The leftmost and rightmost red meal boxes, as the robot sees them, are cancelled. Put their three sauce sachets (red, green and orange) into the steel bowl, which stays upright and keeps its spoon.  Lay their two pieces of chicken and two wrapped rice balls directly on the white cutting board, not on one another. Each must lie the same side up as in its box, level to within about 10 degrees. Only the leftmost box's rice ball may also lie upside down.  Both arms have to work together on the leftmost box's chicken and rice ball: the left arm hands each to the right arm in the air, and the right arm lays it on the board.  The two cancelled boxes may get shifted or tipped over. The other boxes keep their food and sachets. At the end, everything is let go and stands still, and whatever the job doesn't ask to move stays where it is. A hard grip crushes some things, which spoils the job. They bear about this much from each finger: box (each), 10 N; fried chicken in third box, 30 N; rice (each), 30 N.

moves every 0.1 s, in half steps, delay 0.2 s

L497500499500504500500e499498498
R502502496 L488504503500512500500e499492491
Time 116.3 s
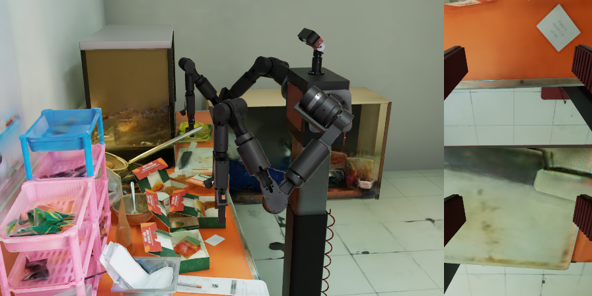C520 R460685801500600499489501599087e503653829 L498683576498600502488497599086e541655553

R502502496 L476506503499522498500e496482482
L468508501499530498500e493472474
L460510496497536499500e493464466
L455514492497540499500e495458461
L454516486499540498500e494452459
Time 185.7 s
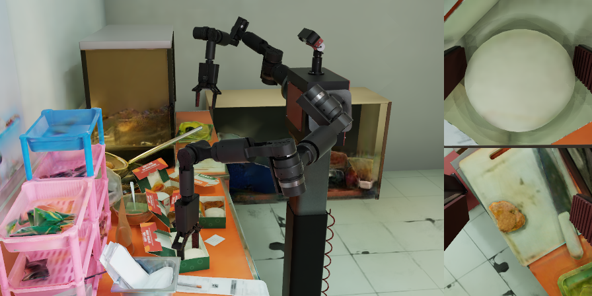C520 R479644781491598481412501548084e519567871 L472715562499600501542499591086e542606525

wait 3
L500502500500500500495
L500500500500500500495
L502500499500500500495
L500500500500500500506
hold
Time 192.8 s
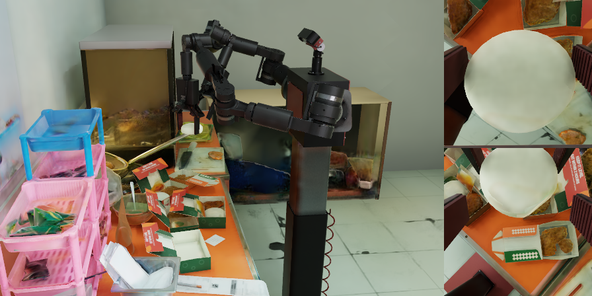C520 R475630692464582455424502564084e484568806 L466643680499600501424499564084e503588620

R495510496e499508494
R485528488e493524488
R484532486e492528486
R493518493e496514490
R498506497
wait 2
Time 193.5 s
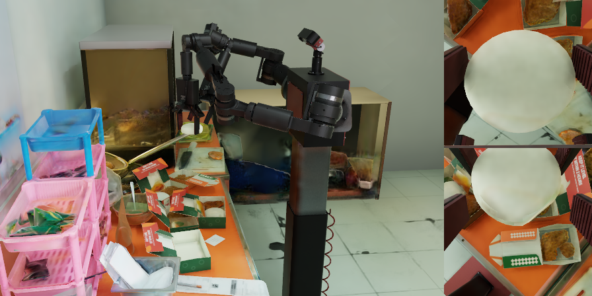C520 R473635690464582455424502565084e483571805 L466643680499600501424499564084e503588620

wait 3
R499502498
R499504498
R499506498
R499506498
R499504498
R498504497
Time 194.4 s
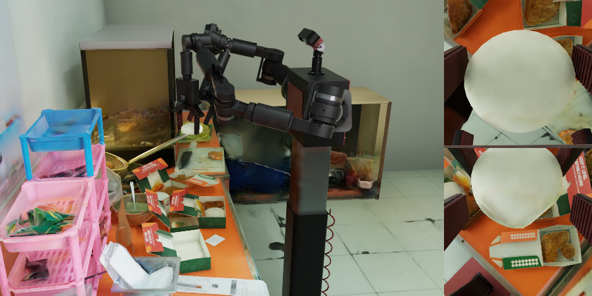C520 R472636689464581455424502564084e483572805 L466643680499600501424499564084e503588620

R496504498
R497504499
R499504498e503490498
Re503488498
hold
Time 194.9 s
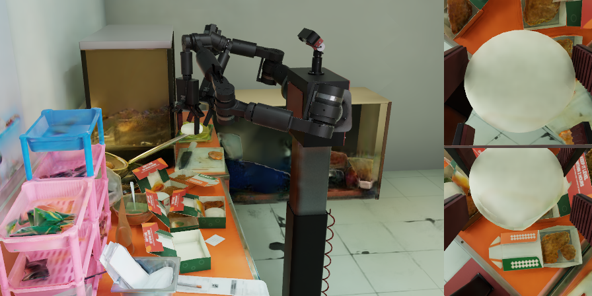C520 R472637689464582455423502564084e483572804 L466643680499600501424499564084e503588620

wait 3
R500502500
R499504498
R499504498
R499504498
R499504498
R499506498
R499506498
R499506498
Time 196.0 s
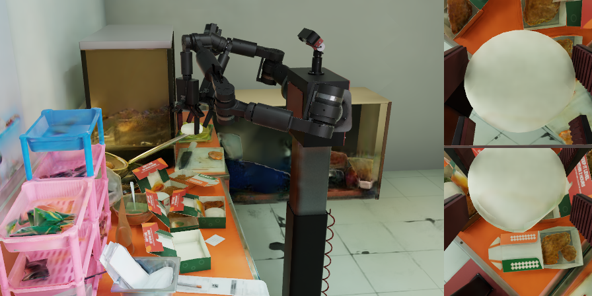C520 R472638688464581455423502564084e483571804 L466643680499600501424499564084e503588620

R499504498
R499504498
R499504498e503490498
R497506499e503490498
hold
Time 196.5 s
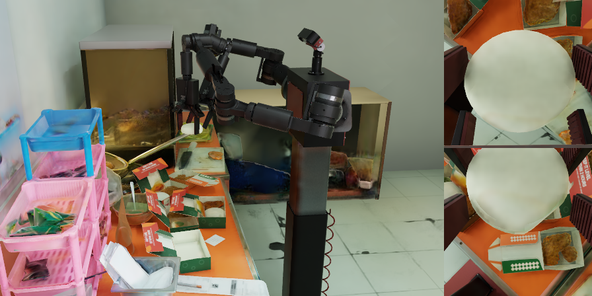C520 R471639688464582455423502564084e483572804 L466643680499600501424499564084e503588620

R500502500
R499504498
R498504497
R499504498
R499504498
R496504498
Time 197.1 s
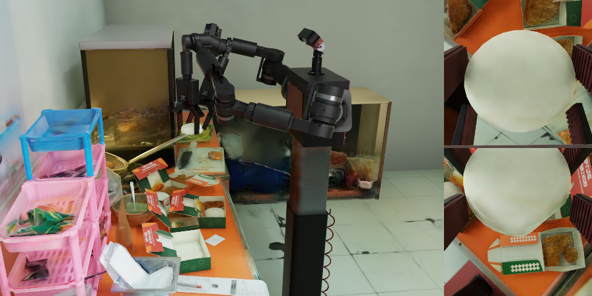C520 R471640687464581455423502564084e483571804 L466643680499600501423498564084e503588620

R497506499
R499506498
R499504498
R499506498
R496504498
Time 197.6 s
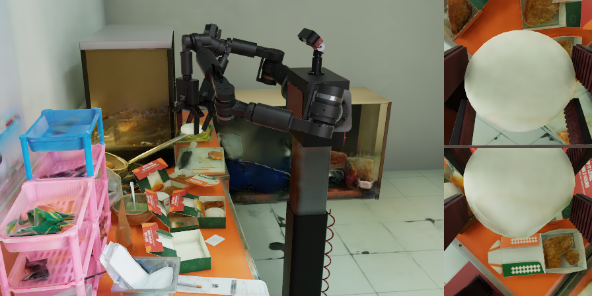C520 R471641687464581454423502564084e483572804 L466643680498600501423498564084e503588620

R496504498
hold
Re503492498
Re503490498
hold
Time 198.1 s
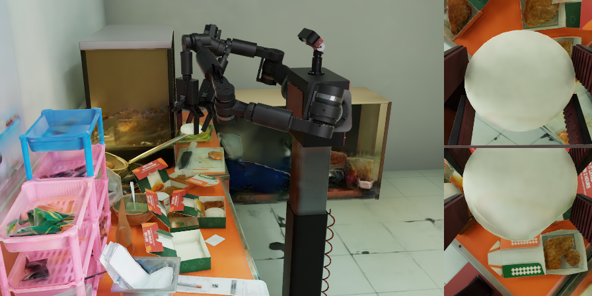C520 R470642686464581454423502564084e483572803 L466643679498600501423498564084e503588620

hold
R501502502500502500495
R501502502500502500495
R500500500501500502495
R500500500501500502494
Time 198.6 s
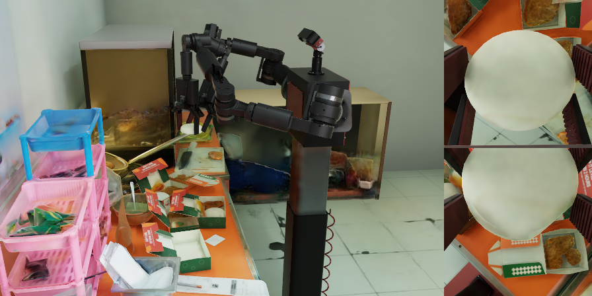C520 R470642686464581455424502565083e483571803 L466643680498600501423498564084e503588620

R500500500500500500495
R500500500500500500495
R500500500500500500507
hold
hold
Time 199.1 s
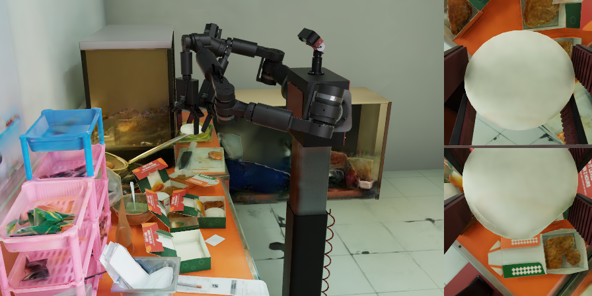C520 R470642686464581455424502565081e483571803 L466643679498600501423498564084e503588620

hold
hold
hold
L500500500498498501514
hold
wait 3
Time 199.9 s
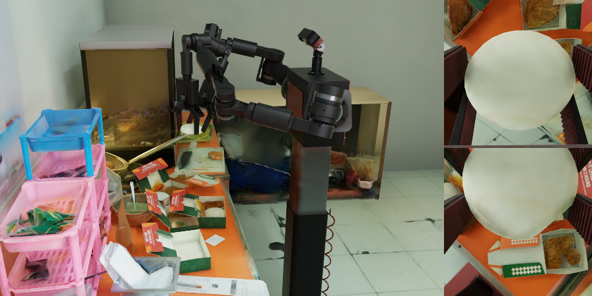C520 R470642686464581455424502565081e483571803 L466643679498600500423499563085e503588620

hold
L492500491
L485500483
L489500486
L482460478
L473420467
L482444478
L494482494
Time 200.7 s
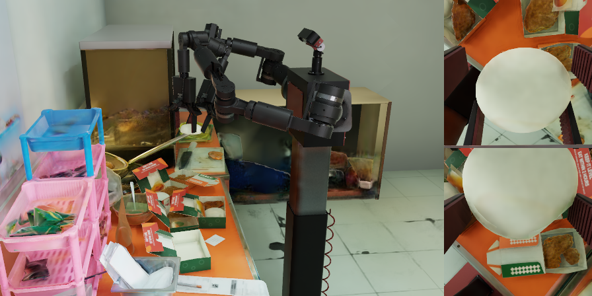C520 R470642687463582455424502565081e483571803 L462635674498600500423499564086e504585620

hold
hold
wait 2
R496500509502500499500e500498507
R485504537506498499500e502492529
R472504576511498498500e507486561
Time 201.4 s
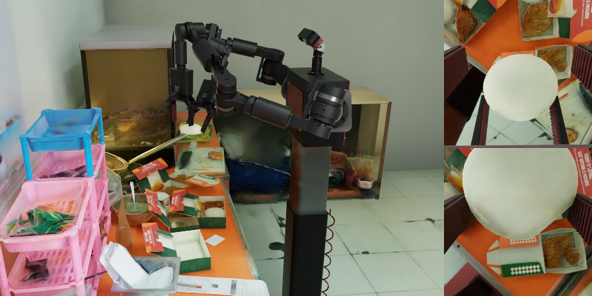C520 R470642687464582455424501565081e484570806 L461632674498600501423498564086e504580620

R463504612513498494500e514480590
R466502639515498491500e524478615
R475500657513498487500e538478630
R487496666510496482500e553480643
R506492666506496480500e570484645
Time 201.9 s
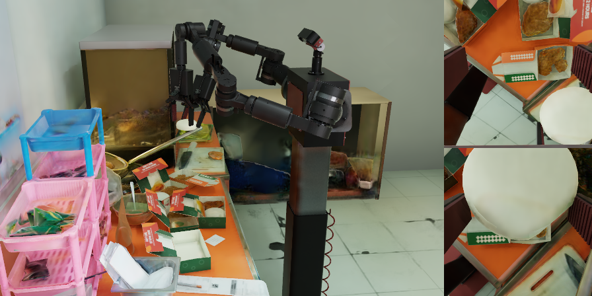C520 R463643716471589464420498560081e490567827 L461632674498600501423498564086e504580620

R521484656499496479500e584492643
R537480637492496479500e596502636
R547474614486496481500e603508622
R549470594481496484500e606512606
R548468574480498487500e600516586
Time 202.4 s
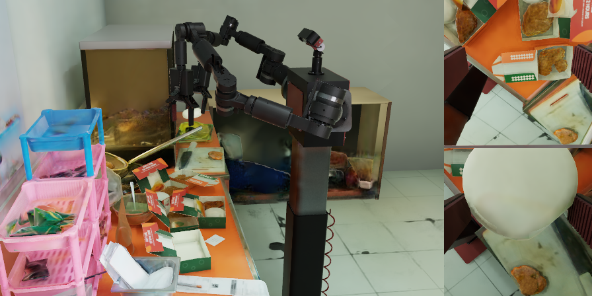C520 R470640753490592461416513552081e509565860 L461632674498600501423498564086e504580620

R541468552480500491500e585518565
R531474535482500494500e566516546
R516484518489500497500e539510525
R505494509e515502509
hold
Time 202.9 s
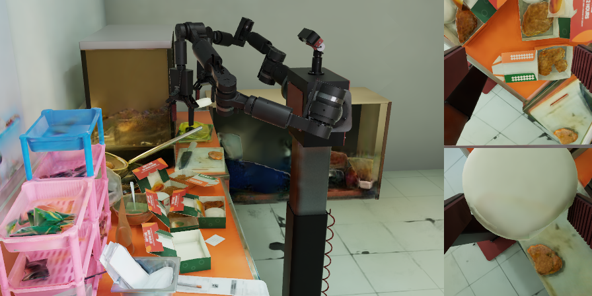C520 R480633766497585448416526547081e528568876 L461632674498600501423498564086e504580620

hold
hold
hold
R498504501e500500500
R494512506500498500500e504502502
R491522512498496501500e511504507
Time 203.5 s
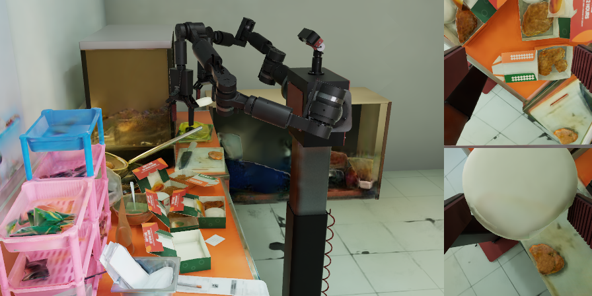C520 R480634766498585447416527547081e530569878 L461632674498600501423498564086e504580620

R487536520497496502500e521506511
R483548529495496503500e527508514
R482560539496496505500e531510516
R482570547496496505500e534512517
R483578553497496507500e537512517
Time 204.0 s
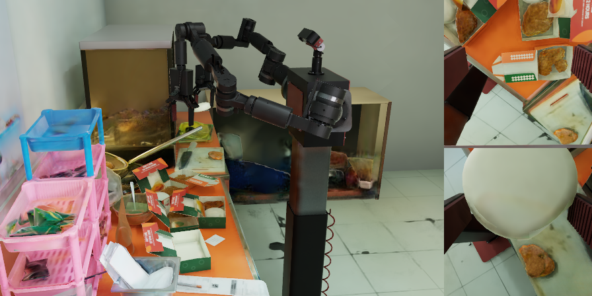C520 R477644772498583445412524541081e535570880 L461632674498600501423498564086e504580620

R488588564497496507500e539512518
R493596572498496508500e542514519
R501604577501498509500e544514518
R510608581503498508500e543514516
R521608583505498509500e542514514
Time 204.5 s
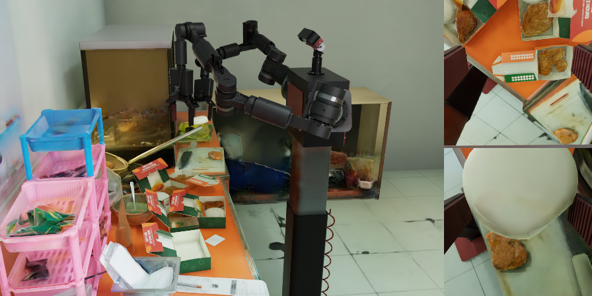C520 R473667788493582443407516534081e545573885 L461632674498600501423498564086e504580620

R531608584507496507500e541514513
R539604582507496507500e537512510
R543596577508496505500e536512508
R548586569508496505500e530512507
R546574559508496505500e528508507
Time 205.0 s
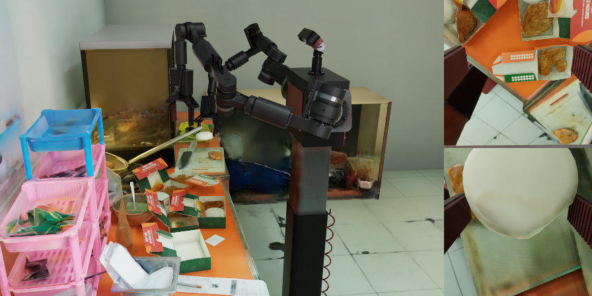C520 R481693809489584447404506529081e555576888 L461632674498600501423498564086e504580620

R542562549506498501500e521508504
R534546536504498500500e514506503
R520526521503500501500e508504502
R507508507e503500501
hold
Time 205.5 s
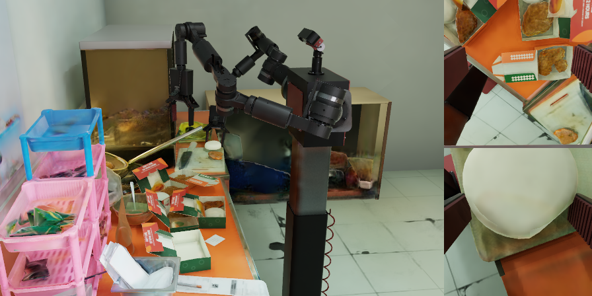C520 R489707820488586451403501525081e560578889 L461632674498600501423498564086e504580620

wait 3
R500502500
R499504498
R497504499
R497504499
R497506499
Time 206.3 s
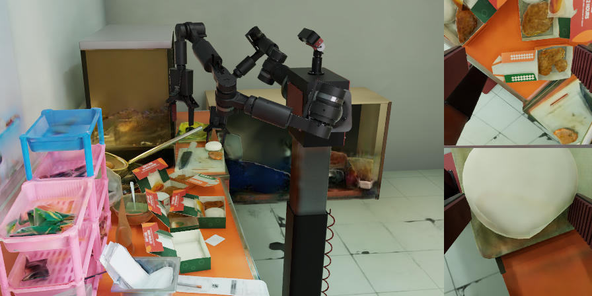C520 R490708820488586451403501526081e560578889 L461632674498600501423498564086e504580620

R497506499
R497504499
hold
R500504500
R500504500
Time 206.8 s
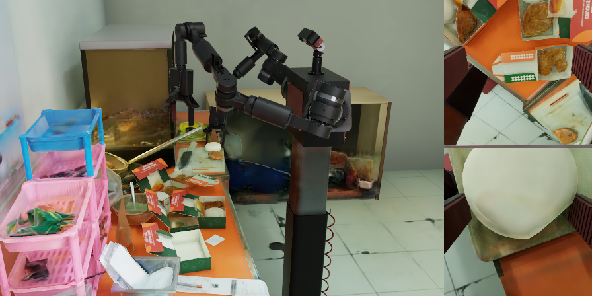C520 R489709820488586451403501526081e559579889 L461632674498600501423498564086e504580620

R500504500
R500506500
R500506500
R500500500
R500500500
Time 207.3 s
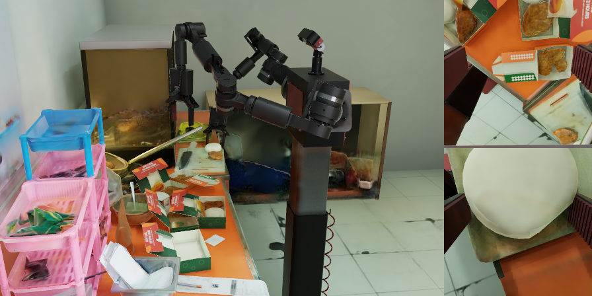C520 R489710820488586451404502526081e559580889 L461632674498600501423498564086e504580620

hold
hold
hold
R500500500500500500514
R500500500500500500505
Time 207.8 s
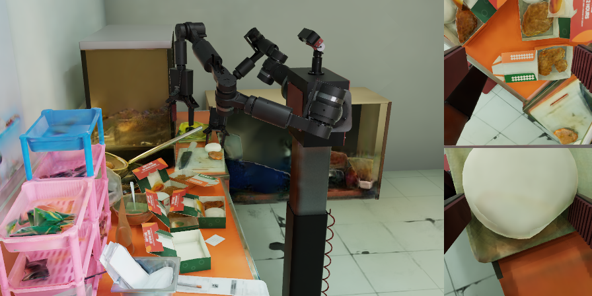C520 R489710820488586451404501526081e559580889 L461632674498600501423498564086e504580620

hold
hold
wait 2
R503500512
R508498524
R503498517
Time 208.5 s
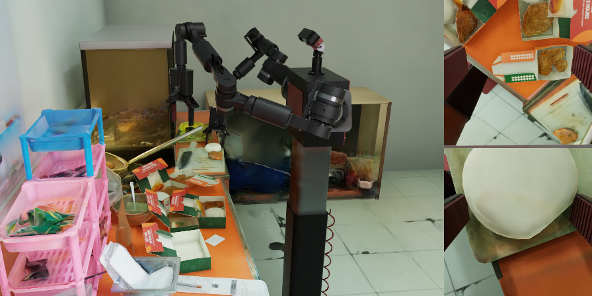C520 R489710820488586451403501525083e560579889 L461632674498600501423498564086e504580620

R506462525
R511424540
R505416509505506497500
R492420472510508496500
R488422446512504497500
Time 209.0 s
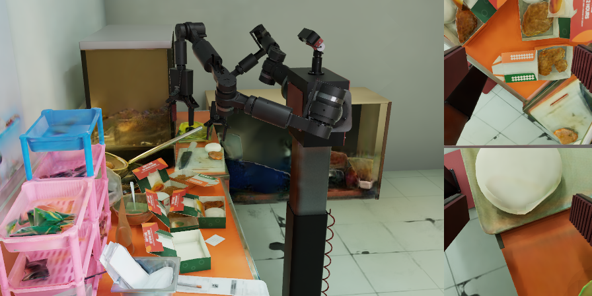C520 R490698826487587452404502529083e566574887 L461632674498600501423498564086e504580620

R485426438512506497500
R485426434512504497500
R483426435512504497500
R483426435512504497500
R480424433513502499500e434514500
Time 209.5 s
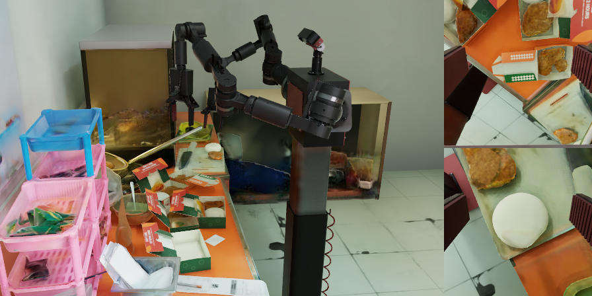C520 R486676809488592463408503538083e559565884 L461632674498600501423498564086e504580620

R477422432512502497500e416528500
R479422431511502498500
R479422428511502498500
R480422430512502497500
R482424429512504497500
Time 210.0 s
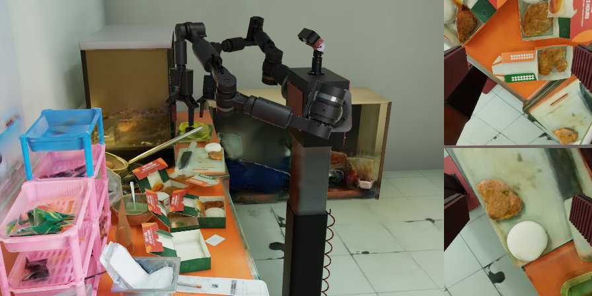C520 R482658794490596474410503544083e541567880 L461632674498600501423498564086e504580620

R482424429511504498500
R489456455506498499500
R497488483
hold
hold
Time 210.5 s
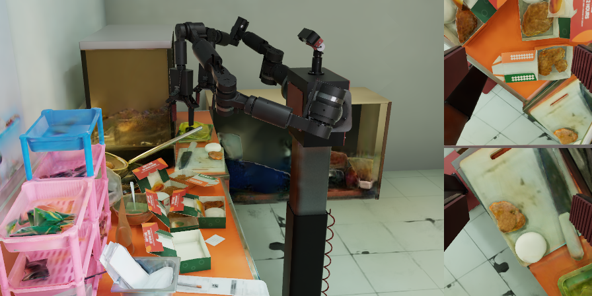C520 R479645781492598480412502547083e519566871 L461632674498600501423498564086e504580620

hold
L498502501500502500500e500500500
L496508500502506499500e500504500
L490516504502512499500e499508498
L486526504501518502500e497512499
L483532506501524502500e495516496
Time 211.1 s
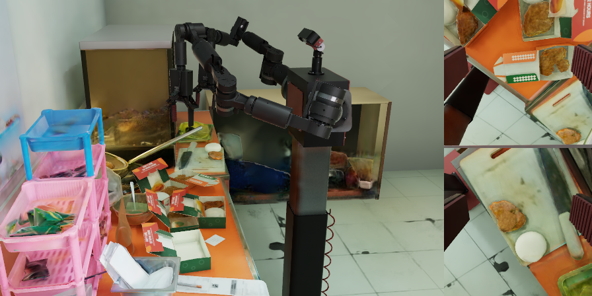C520 R479645781492598480412502547083e519566870 L460633674499600501426498568086e504581620

L479540504501528502500e496518498
L474546504501530502500e497522495
L473550505501534502500e497524495
L472554503502538503500e496528493
L471560502500540504500e494532490
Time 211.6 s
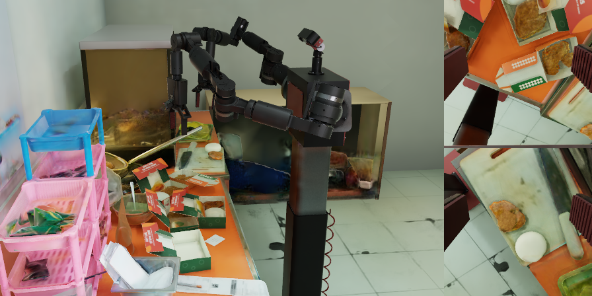C520 R479645781492598481412502547083e519566870 L454645676497600503452496588086e503587619

L471564502500542504500e496532493
L469566500500544504500e497532492
L470566497500544504500e497530492
L472566496499544506500e497530492
L474566495498544504500e499530494
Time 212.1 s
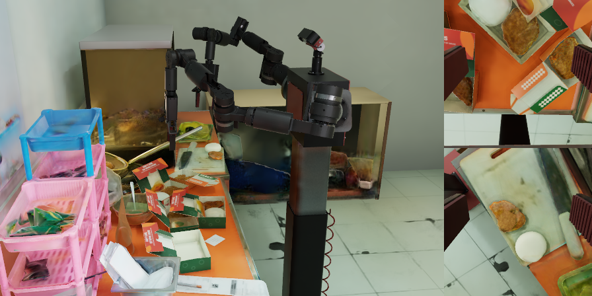C520 R479645781492598481412502547083e519566870 L447660677495600506489494599086e503594617

L475566494498544504500e500530496
L478564495497542507500e499530491
L480560494497540507500e501530490
L481556493498538504500e501526494
L484552493498534504500e501522494
